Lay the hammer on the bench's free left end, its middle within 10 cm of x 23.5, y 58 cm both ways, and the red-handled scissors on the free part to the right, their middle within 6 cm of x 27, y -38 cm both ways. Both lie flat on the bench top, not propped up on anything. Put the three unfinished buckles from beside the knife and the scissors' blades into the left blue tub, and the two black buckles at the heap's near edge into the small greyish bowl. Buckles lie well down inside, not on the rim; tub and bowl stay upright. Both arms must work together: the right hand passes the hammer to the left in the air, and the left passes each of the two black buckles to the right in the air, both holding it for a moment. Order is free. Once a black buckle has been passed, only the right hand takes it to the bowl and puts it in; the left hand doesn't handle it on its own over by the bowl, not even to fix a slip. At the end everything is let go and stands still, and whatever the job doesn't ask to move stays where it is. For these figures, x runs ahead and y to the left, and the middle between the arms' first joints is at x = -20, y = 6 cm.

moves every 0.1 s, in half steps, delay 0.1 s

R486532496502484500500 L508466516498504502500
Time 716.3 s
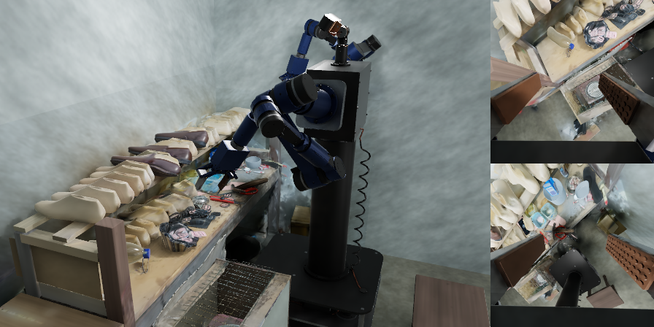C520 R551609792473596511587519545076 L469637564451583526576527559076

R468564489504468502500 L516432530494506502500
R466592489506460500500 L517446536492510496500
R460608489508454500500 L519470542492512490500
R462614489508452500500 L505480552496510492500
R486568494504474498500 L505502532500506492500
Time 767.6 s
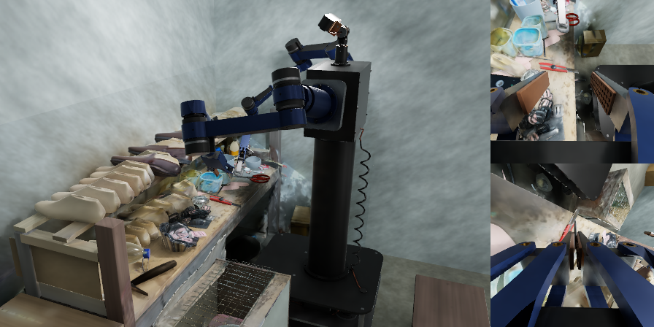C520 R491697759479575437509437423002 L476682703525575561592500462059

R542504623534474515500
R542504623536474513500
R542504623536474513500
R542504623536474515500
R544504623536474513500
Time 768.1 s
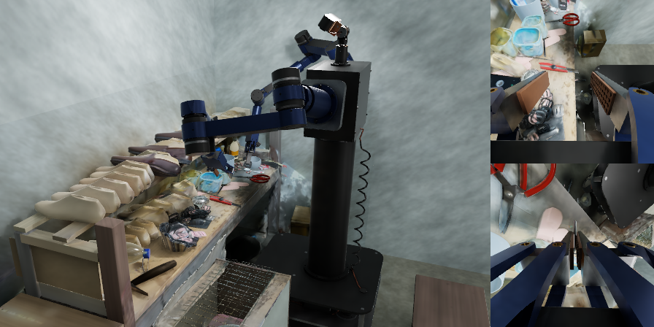C520 R504698796481591463541473413002 L476682703525575561592500462059

R540506625536474513500
R534508625534474515500
R530512625534474513500
R524514626536476513500
R520514626536474513500
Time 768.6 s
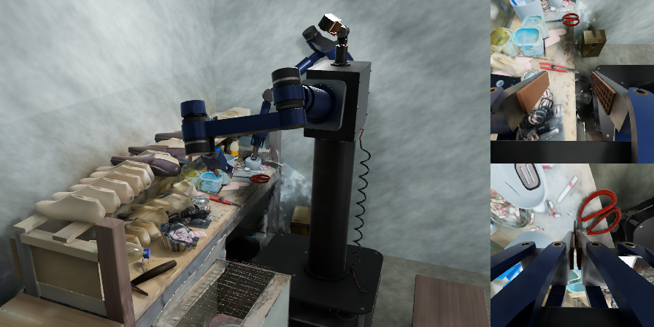C520 R511700827476596487562506422002 L476682703525575561592500462059

R520516626536474513500
R506536604528480510500
R499554580520484506500
R489564540510492502500
R482570510
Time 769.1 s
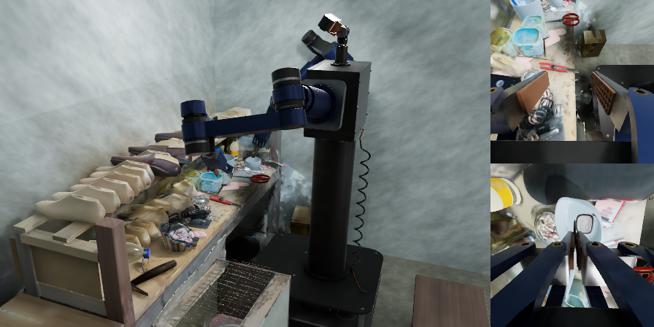C520 R512709855466594507574531441002 L476682703525575561592500462059

R482554498
R490534496
R496514498500500500514
R500502498500500500514
R500500500500500500510
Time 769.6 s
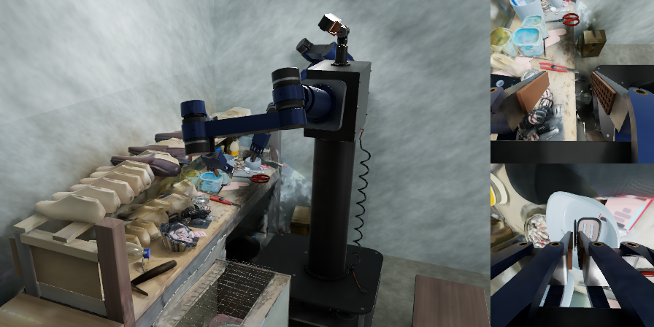C520 R509719856467594507575531441009 L476682703525575561592500462059

hold
hold
hold
R510474496
R520446494
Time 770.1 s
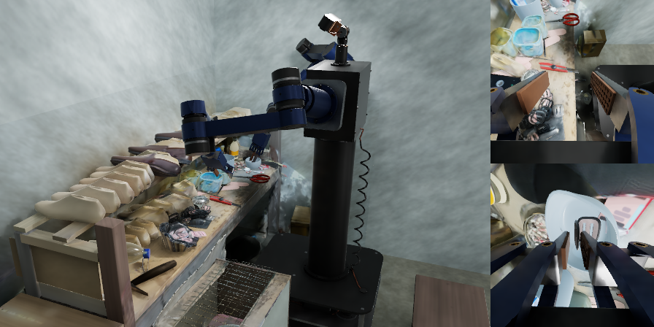C520 R510717855467594507575531441014 L476682703525575561592500462059

R530426496500500500510
R538416495500500500510
R542424493502502500527
R542438489502502502522
R524468494500500500514
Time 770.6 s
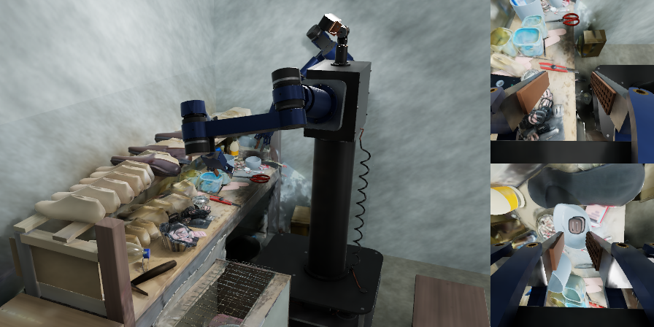C520 R519700852467594507574531441036 L476682703525575561592500462059

R506490504
hold
hold
hold
hold
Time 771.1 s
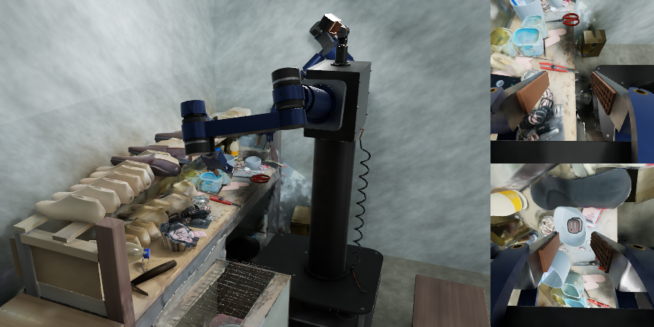C520 R521697852467594507574531441043 L476682703525575561592500462059

hold
hold
hold
hold
hold
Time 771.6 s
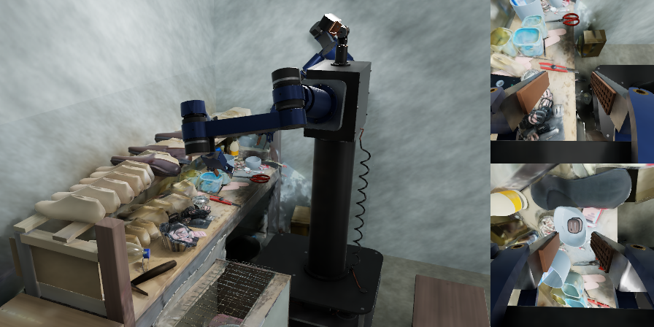C520 R521697852467594507574531441043 L476682703525575561592500462059

hold
hold
hold
hold
hold
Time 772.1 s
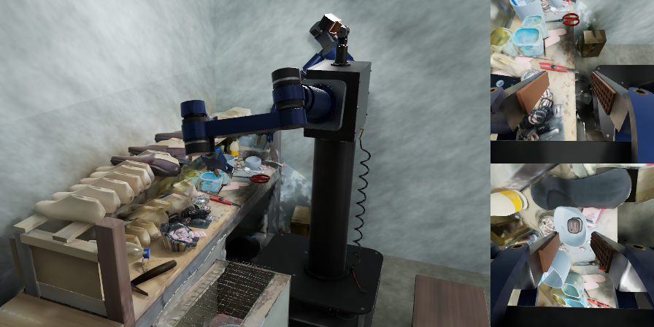C520 R521697852467594507574531441043 L476682703525575561592500462059

done
